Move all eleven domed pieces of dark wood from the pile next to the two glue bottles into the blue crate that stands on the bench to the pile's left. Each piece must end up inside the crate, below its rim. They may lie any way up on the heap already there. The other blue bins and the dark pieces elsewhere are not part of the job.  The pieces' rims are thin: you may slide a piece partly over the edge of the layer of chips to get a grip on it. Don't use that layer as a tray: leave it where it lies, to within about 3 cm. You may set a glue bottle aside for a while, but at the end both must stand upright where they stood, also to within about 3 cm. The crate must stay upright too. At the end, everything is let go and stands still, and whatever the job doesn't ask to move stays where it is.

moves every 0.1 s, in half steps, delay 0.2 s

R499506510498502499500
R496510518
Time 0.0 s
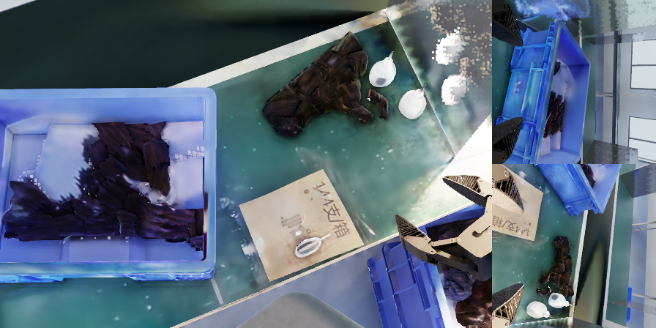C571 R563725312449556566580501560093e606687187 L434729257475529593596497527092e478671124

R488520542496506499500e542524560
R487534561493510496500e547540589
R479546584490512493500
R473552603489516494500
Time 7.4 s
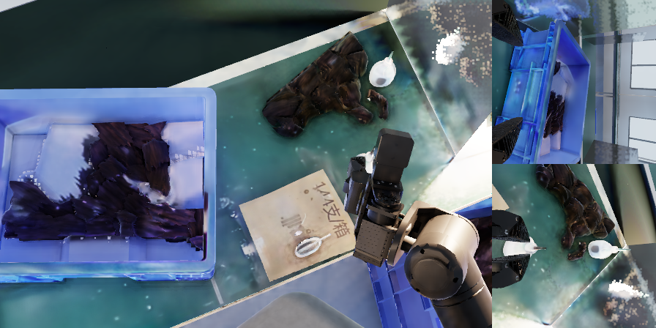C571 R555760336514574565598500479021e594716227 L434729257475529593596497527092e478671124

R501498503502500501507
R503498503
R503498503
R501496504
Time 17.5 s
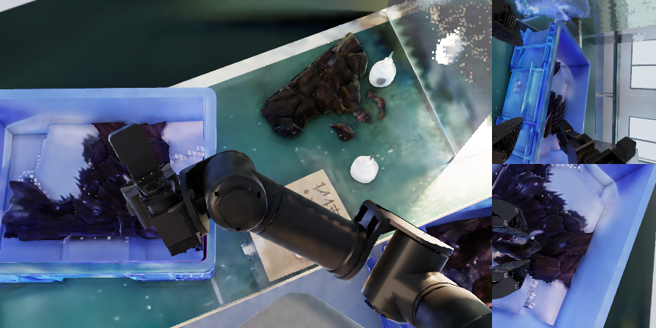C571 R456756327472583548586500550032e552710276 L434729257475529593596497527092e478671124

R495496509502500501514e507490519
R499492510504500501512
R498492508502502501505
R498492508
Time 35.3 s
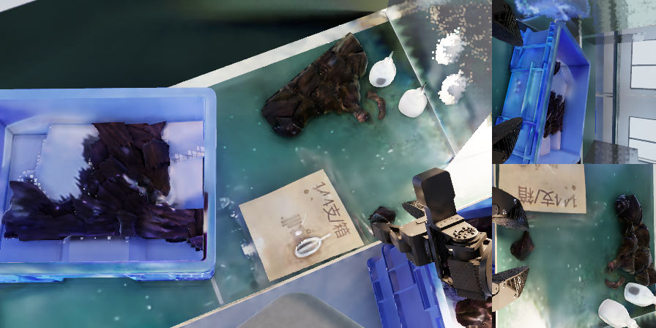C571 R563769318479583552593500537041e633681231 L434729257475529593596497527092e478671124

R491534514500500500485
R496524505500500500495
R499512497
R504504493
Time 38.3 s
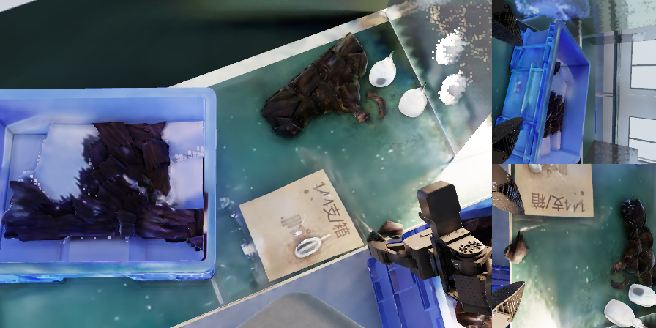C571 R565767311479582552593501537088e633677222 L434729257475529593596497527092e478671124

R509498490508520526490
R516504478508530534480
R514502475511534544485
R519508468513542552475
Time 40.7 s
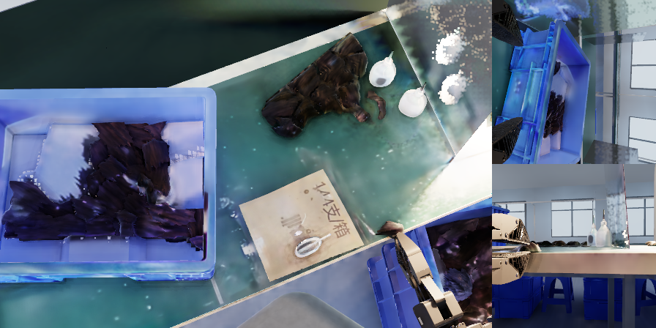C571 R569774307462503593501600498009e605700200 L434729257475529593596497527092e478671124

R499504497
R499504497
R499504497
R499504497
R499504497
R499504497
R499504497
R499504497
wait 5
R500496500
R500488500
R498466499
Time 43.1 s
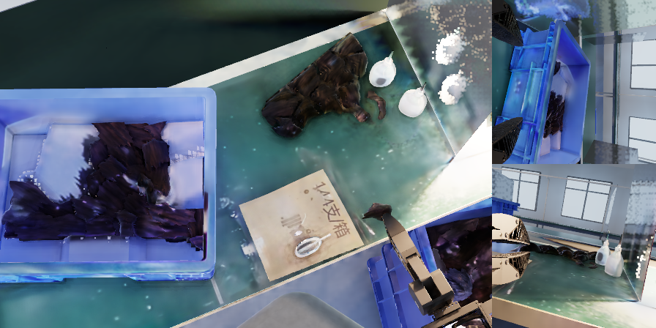C571 R556755314460520589535594494009e612689195 L434729257475529593596497527092e478671124

R410406551504484455492
R409406553505484453492
R408404552505484453492
R399412545506484456492
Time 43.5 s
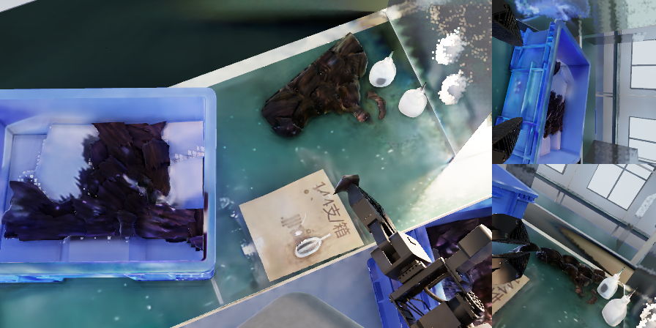C571 R540742323462538585568574497009e615693204 L434729257475529593596497527092e478671124

R390416540506482454492e464584625
R376430532507478465492
R367434529510474476492
R364460513505472478493
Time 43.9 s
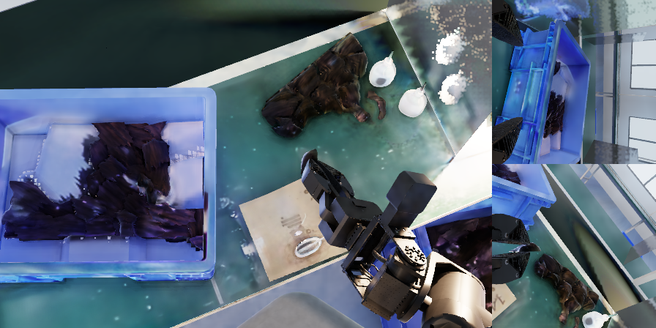C571 R521730329468551580589546506008e610705226 L434729257475529593596497527092e478671124

R362468506506474481493
R361476500504474480493
R362482498502474480493
R363480500504476480493e366514577
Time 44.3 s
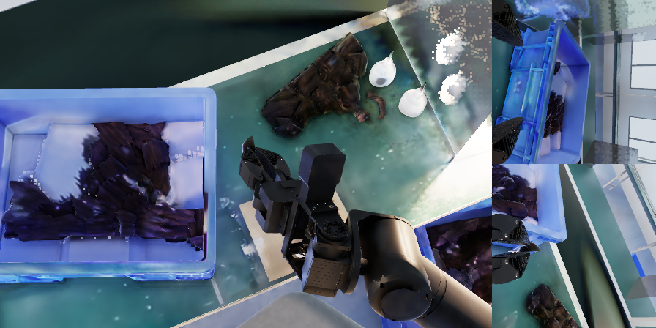C571 R492728329464558574593526525008e588716250 L434729257475529593596497527092e478671124

R364482498504476480493e364500570
R365484496502476480493
R367486497501474477493
R379512497499476479493
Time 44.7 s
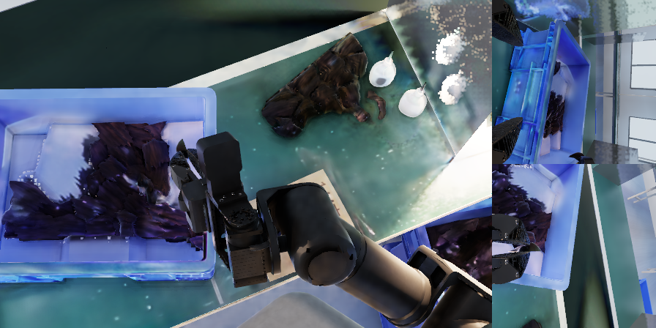C571 R469728328463563569592512538008e566717263 L434729257475529593596497527092e478671124

R393538499495480477493
R437568499491488482493e459466543
R469578498488496492493e493480534
R495576503490498493493
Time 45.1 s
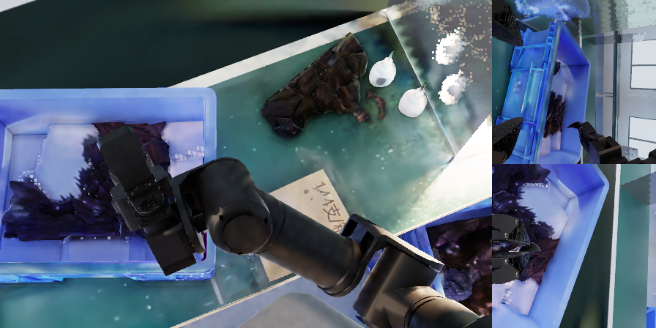C571 R448735327465571561587501550008e549711272 L434729257475529593596497527092e478671124

R496562499491498495493
R497534503
R497520501496500499493e510488522
R496508499497498501537e509488524
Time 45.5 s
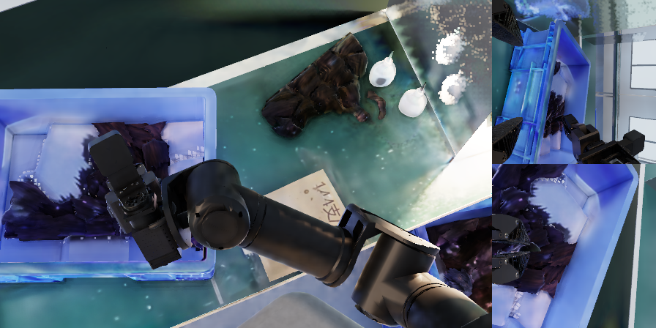C571 R448749327468576557587499550008e549709275 L434729257475529593596497527092e478671124

R499498504502498501537
R496494501501498503530
R494492500499500502513
R496492501
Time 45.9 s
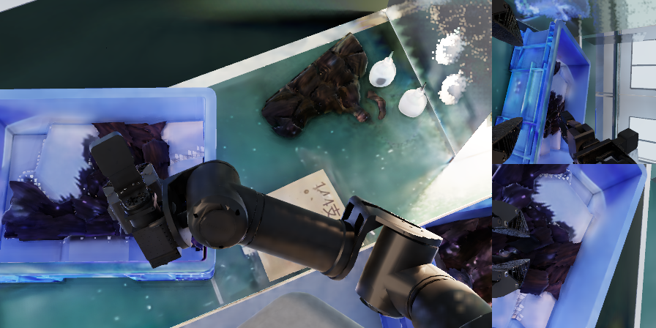C571 R449751327469577556587499550040e549708277 L434729257475529593596497527092e478671124

R494492500
R495494503
R497496501
hold
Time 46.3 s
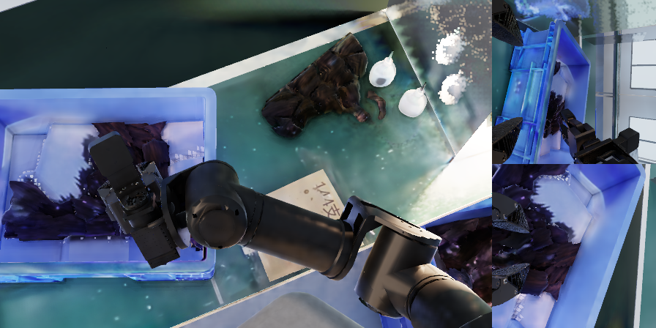C571 R448750327468577556587499550043e549708277 L434729257475529593596497527092e478671124

hold
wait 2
R502490501502500501500
R504478501
R513452506503500503500
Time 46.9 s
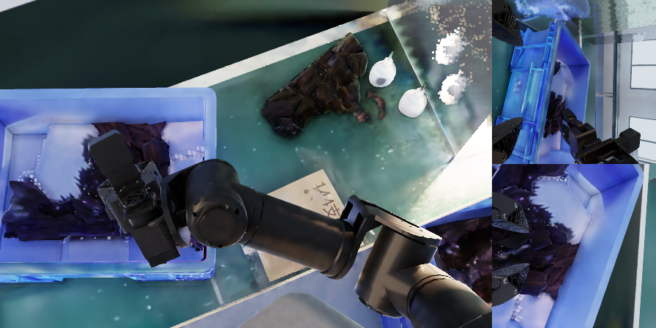C571 R448749327468577556587500550043e550708278 L434729257475529593596497527092e478671124

R521432513505500504500e523482533
R551424531507498504500e555478545
R581426543510496503500
R610454556506496502509
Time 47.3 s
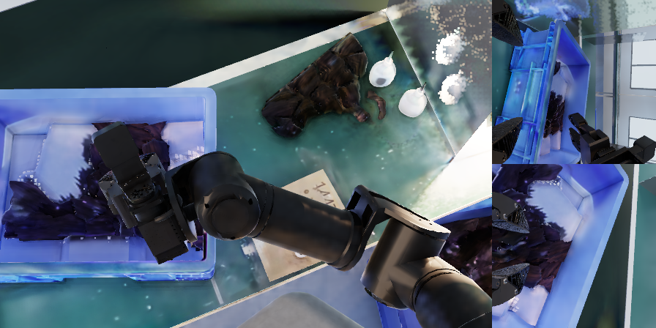C571 R453738329465575557586501551043e556706282 L434729257475529593596497527092e478671124

R619480561504496501509
R628498564503496499511
R628500558502496501507
R630506561502496501510
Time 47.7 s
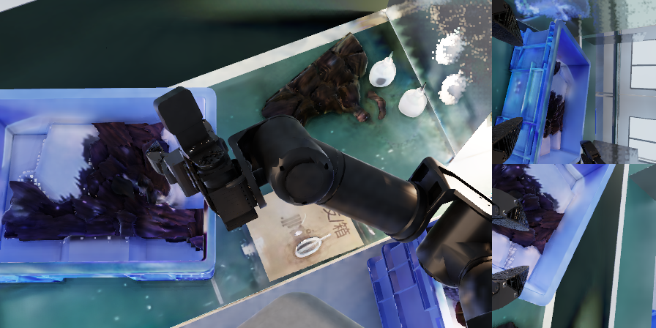C571 R475732340462573557584500555052e577701287 L434729257475529593596497527092e478671124

R628514558503494499507
R621542556497492495507e593466479
R612568551492488491500e571470481
R590598540489486488500
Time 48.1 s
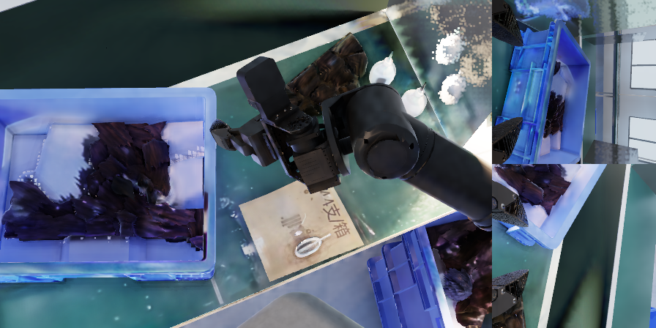C571 R499735351458572555580501560061e598694286 L434729257475529593596497527092e478671124

R572612532488484486500
R548606515487484487500
R538588512489488488500
R522558509494492492500
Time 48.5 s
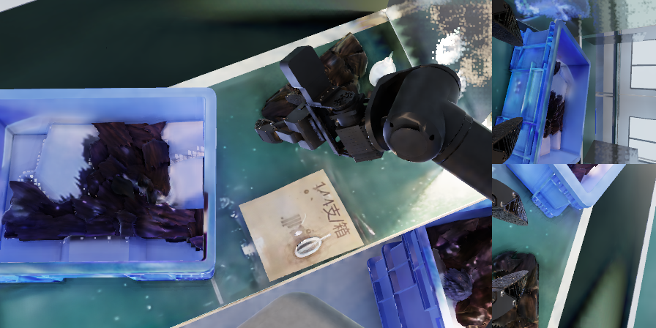C571 R513755357458580543572500569063e605690285 L434729257475529593596497527092e478671124

R515538505496496494500
R504518501
R503506503
hold
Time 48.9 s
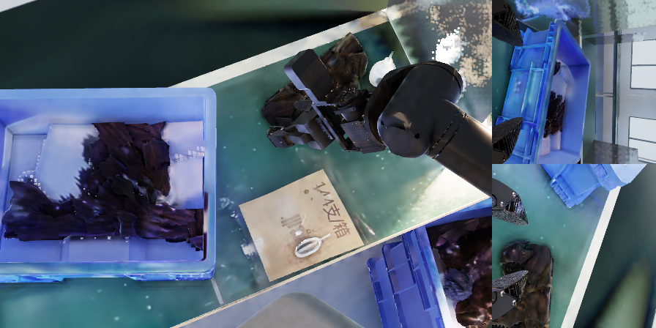C571 R516763359459583538569500572063e604690286 L434729257475529593596497527092e478671124

hold
R503504499
R503504499
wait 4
R497504503500500500460
R494508504500500500460
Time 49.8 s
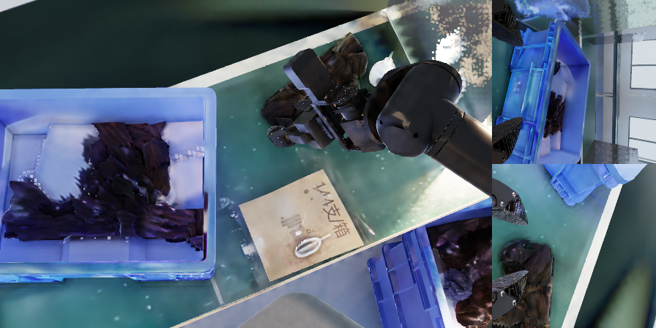C571 R517764359460583538569500572059e603690286 L434729257475529593596497527092e478671124

R486518510500500500460
R481528515502498501477
R481536513500498500489
R487540506
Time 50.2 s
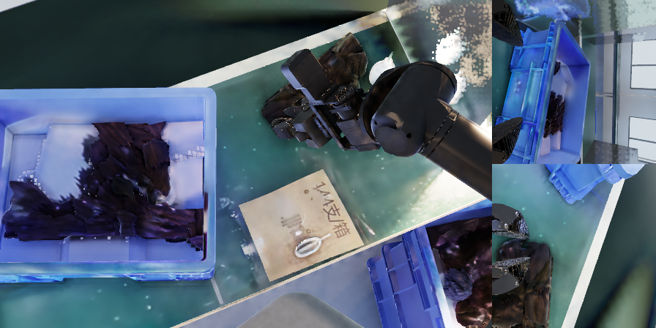C571 R515767361459583539569500573018e601691287 L434729257475529593596497527092e478671124

R492528506
R496518501
R501508498
R502504492
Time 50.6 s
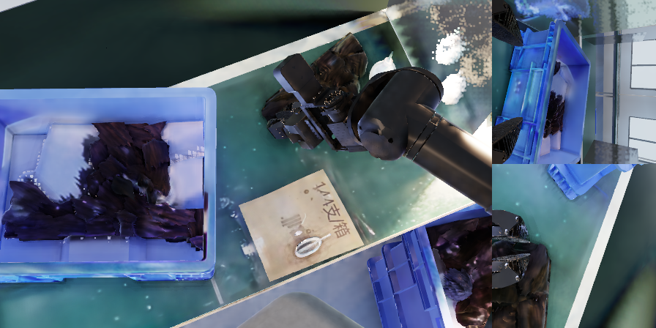C571 R513773362460583539569500573015e599693287 L434729257475529593596497527092e478671124

R511504485
R517504478
R523504476
R523504476
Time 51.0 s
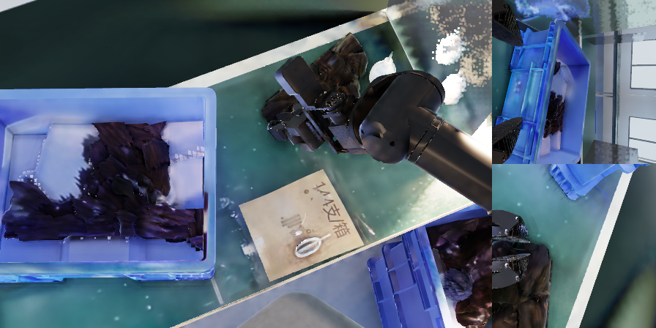C571 R515773360459583539568500573015e600693286 L434729257475529593596497527092e478671124

R518504483
R513504487
R504494495e502506492
R498484499e499504497
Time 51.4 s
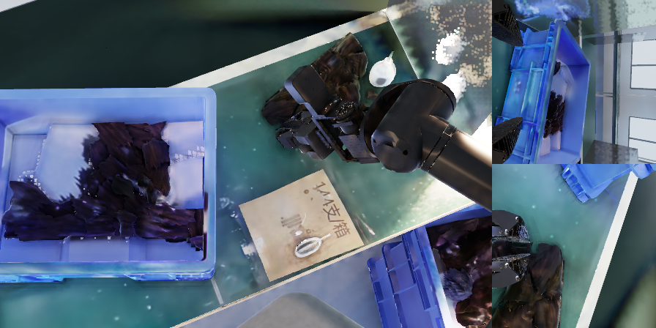C571 R518774357459583538568500573015e604692284 L434729257475529593596497527092e478671124

R495472503
R494462504
R513474494501502503540
R527490481501504503540
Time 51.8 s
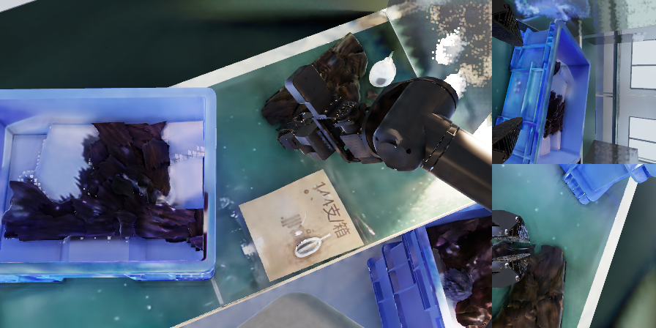C571 R518770356460584537568500573015e605692283 L434729257475529593596497527092e478671124

R531506474500504500540
R521504480500502500528
R511498491500500500517
R504498499500500500509
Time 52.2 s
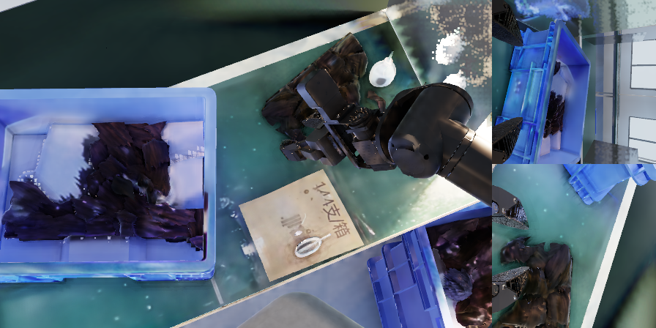C571 R523770353460583539570500572061e609690281 L434729257475529593596497527092e478671124

R497496501
R497496501
R497496501
R497496501
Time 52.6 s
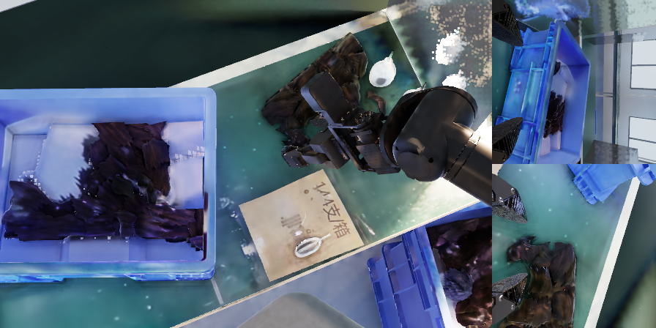C571 R523769352460583539570500572070e610690280 L434729257475529593596497527092e478671124

R497496501
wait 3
R500506500500496500483
R503512499500492500484
R509528499501492498487
R511538499501492498495
R508534496
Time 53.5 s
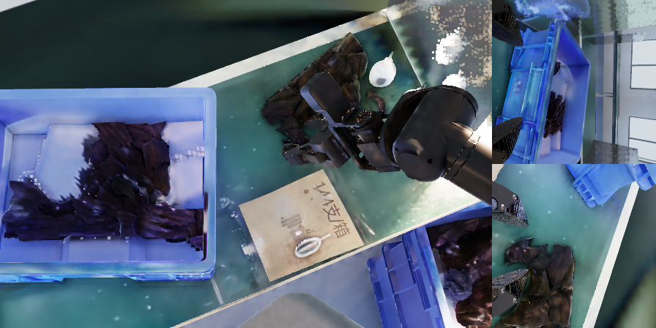C571 R523771353458583538567500574055e610690280 L434729257475529593596497527092e478671124

R505526497
R501514498500500500471
R501508496500500500471
R503504497498500499478
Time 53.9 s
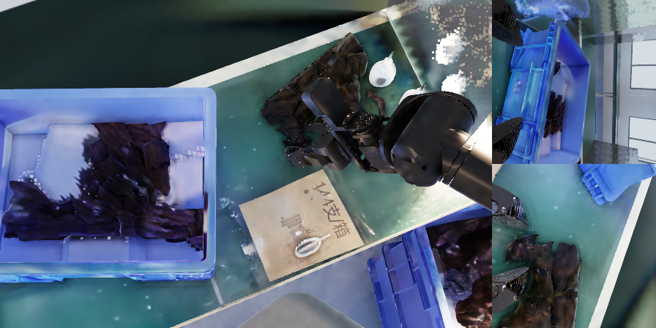C571 R524775353457583537565500576048e610690280 L434729257475529593596497527092e478671124

R503504497499500497486
R503504499501500498486
R503504499500500500486
R503504499
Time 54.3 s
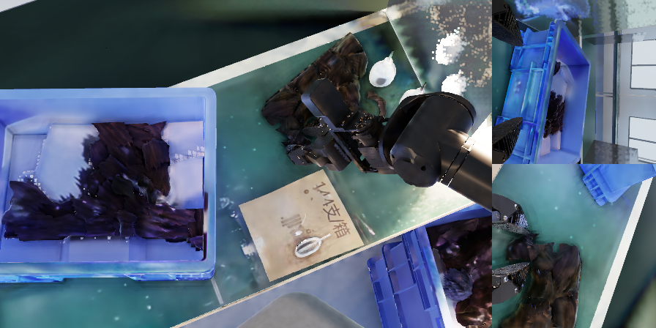C571 R523775353457583537565500576041e610690280 L434729257475529593596497527092e478671124

R503504499
R503504499
R503504499
R503504499
R503504499
R503504499
R503502499
R503502499
R503504499
R503504499
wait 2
R503498499
R503494499
R503476499
R499456502
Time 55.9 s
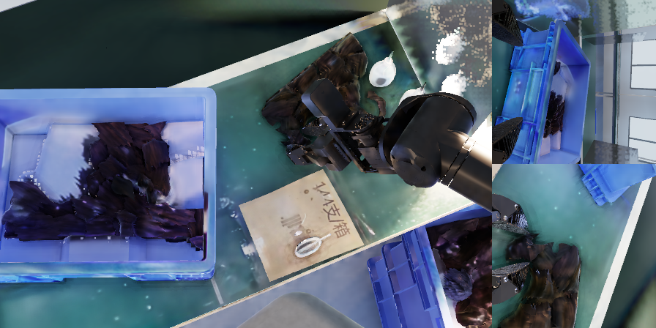C571 R524775352457583536565500576040e610690280 L434729257475529593596497527092e478671124

R479418506504498506490
R463392505508498509490
R444372499511494512490
R432364495512492514490
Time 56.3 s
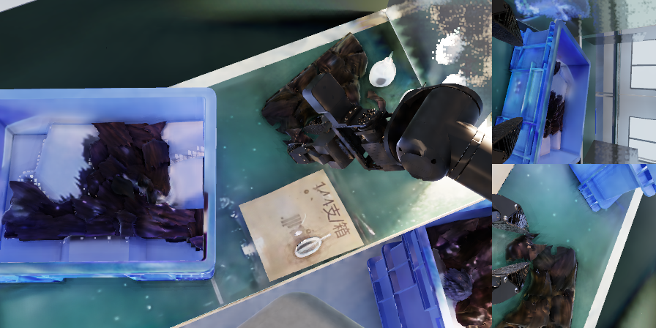C571 R522764351456582536565501576040e612687281 L434729257475529593596497527092e478671124

R420364495514492515490e480510510
R414368493514492515490e466522514
R387390485510506514490
R375412485508518509490
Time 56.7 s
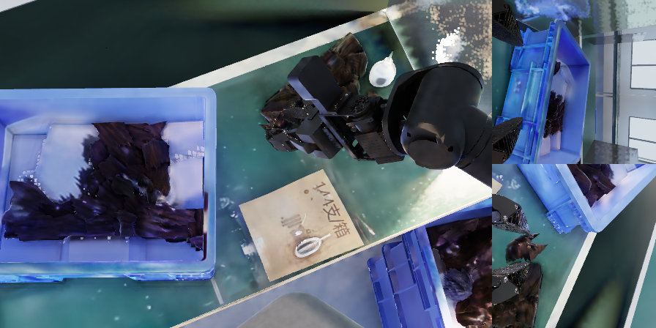C571 R505737348449575541562499579040e603690285 L434729257475529593596497527092e478671124

R354446470501522509490
R355470474501528504490
R354506465497532501490
R356522464497534501490
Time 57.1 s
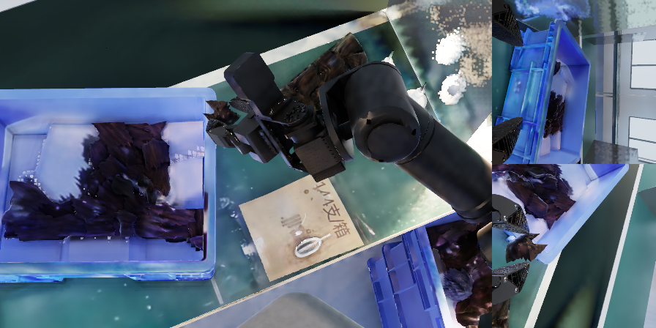C571 R479729344457573553577499564040e578700286 L434729257475529593596497527092e478671124

R397570469489538496490
R434606477481542494490
R472614489480538491490
R485600489483528493490e459502485
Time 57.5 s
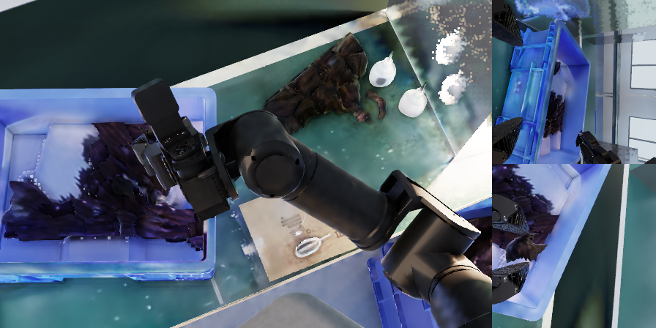C571 R461741341472577557590501543040e557706282 L434729257475529593596497527092e478671124

R494564498491520495490e482494503
R498538499495512496490
R496512501498506499515
R497500501499502502515
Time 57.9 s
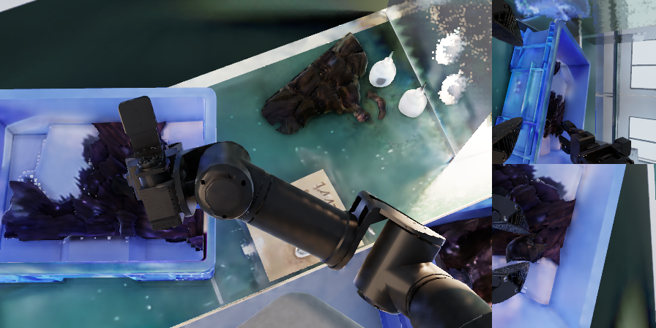C571 R459757339485583554596499528040e549707279 L434729257475529593596497527092e478671124

R499494504499500502512
R499494504499500502505
R499494504
R499496504
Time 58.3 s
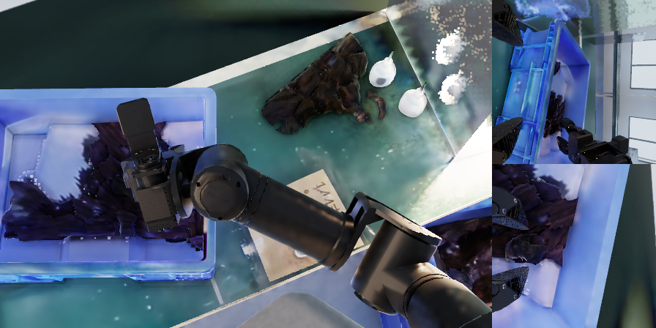C571 R459757339485583554596500528053e548707279 L434729257475529593596497527092e478671124

R499496502
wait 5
R501488503502500501500
R503476503504500501500
R505448504510500503500
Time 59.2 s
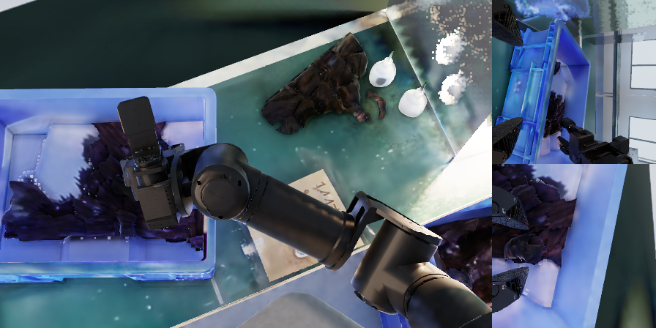C571 R459755339484583554596500528053e549707279 L434729257475529593596497527092e478671124

R508426502514500502500e522490522
R530406512519500506500e547488530
R553394525523498505500
R590426540514494502505
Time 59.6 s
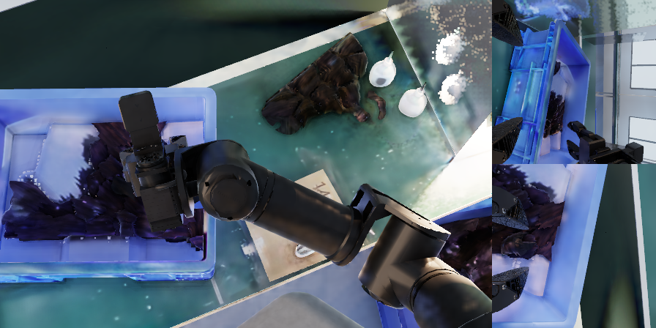C571 R462742340482577561596500528053e555706282 L434729257475529593596497527092e478671124

R613462547506490502505
R633488557504492501506
R631496555502490501500
R631514555503490499506
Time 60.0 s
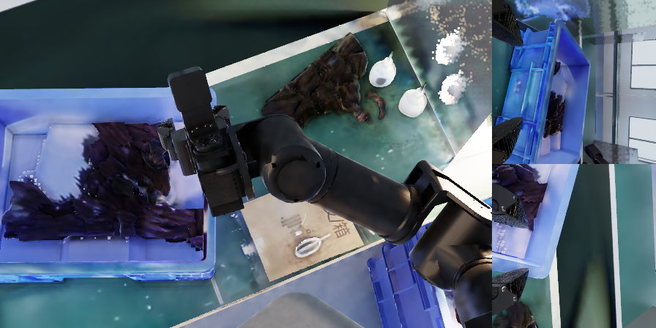C571 R486732351476572565594501535058e578701286 L434729257475529593596497527092e478671124

R631526555503492499505
R624556546494486494500e595466478
R616576546489482490500e572464485
R602594541487482489500
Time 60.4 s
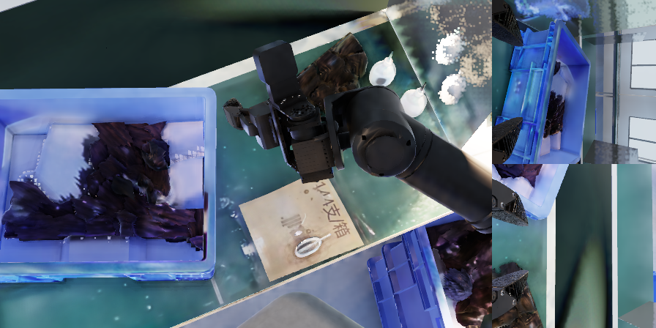C571 R507737359470573561590500544063e598695285 L434729257475529593596497527092e478671124

R593604536487482489500
R572598523487484489500
R559582519489488490500
R536554512491490495500
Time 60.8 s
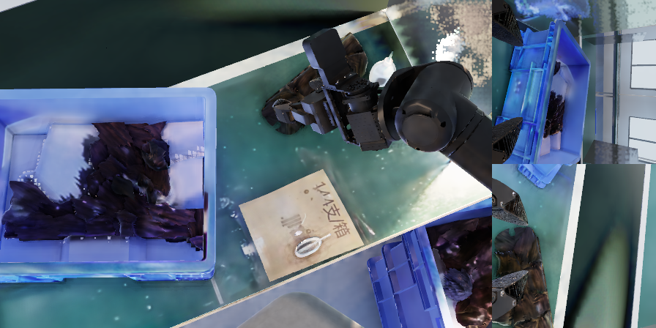C571 R525756367467580550583500555063e607689284 L434729257475529593596497527092e478671124

R527536507495494496500
R513518504
R506510500
hold
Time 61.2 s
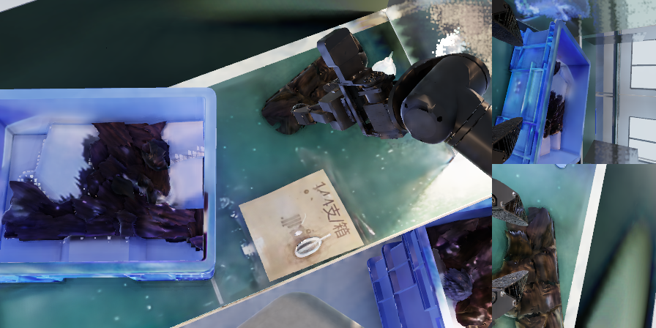C571 R530763369466583545580501559063e607687285 L434729257475529593596497527092e478671124

hold
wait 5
R497504503500500500460
R496508507500500500460
R487518513500500500460
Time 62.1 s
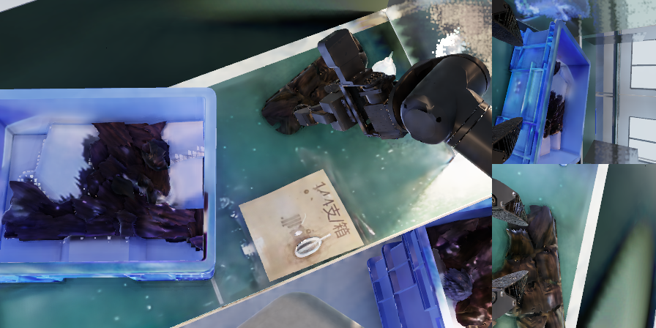C571 R530764369467583545580500559056e607688285 L434729257475529593596497527092e478671124

R483526520500500500477
R482536515500500500489
R488538511
R492530504
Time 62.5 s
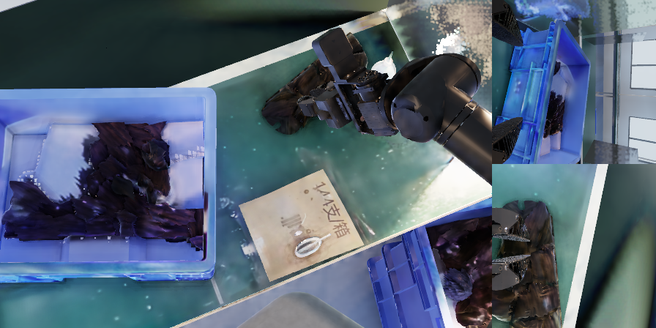C571 R528769372467583546580500559016e603690286 L434729257475529593596497527092e478671124

R496520501
R499504497500518500500
R502496494500536500500
R494500479499560504500
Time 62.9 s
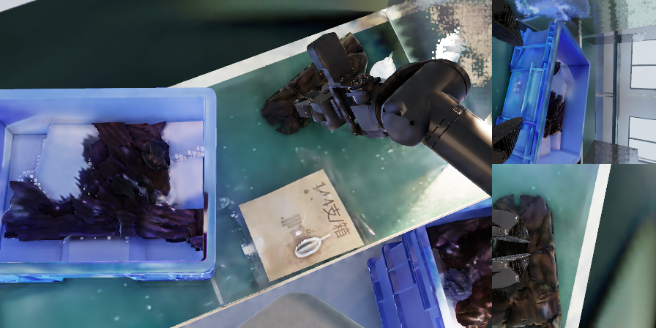C571 R528773374471583548584498555015e599694285 L434729257475529593596497527092e478671124

R494508473499580504500
R484512457496560505500e438578438
R482508452496536505500e455556445
R492506460497496501500
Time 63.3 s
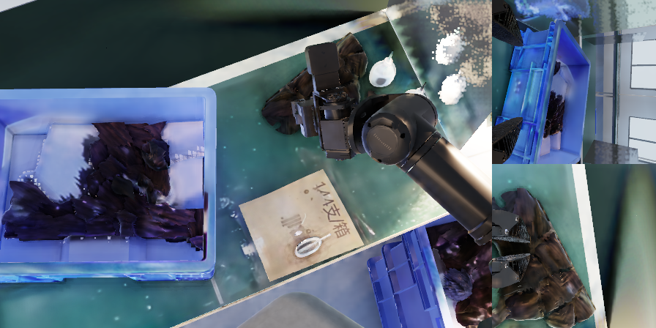C571 R528773370494582556599499513015e594703278 L434729257475529593596497527092e478671124

R493506464497462501500
R507504477498460499500
R509504484499468497500
R504496493501482498500
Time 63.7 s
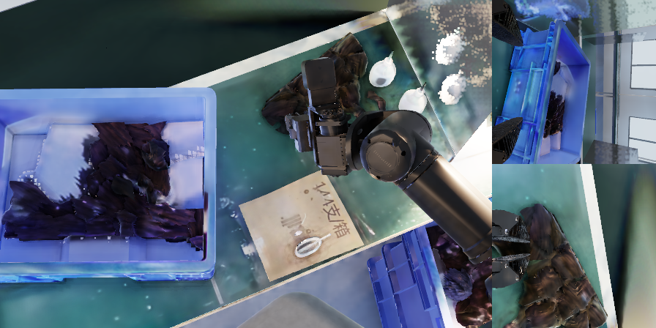C571 R526773364484583554597501526015e595705275 L434729257475529593596497527092e478671124

R502486501
R497474501
R497464503
R499474496500484500540
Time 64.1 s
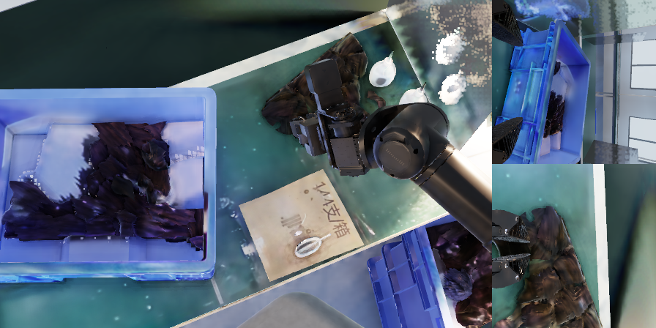C571 R527771362481583552594500534015e601701276 L434729257475529593596497527092e478671124

R500490487500466500540
R510500482503454499540
R509502473501448498528e546456508
R509502480501462498517e530470505
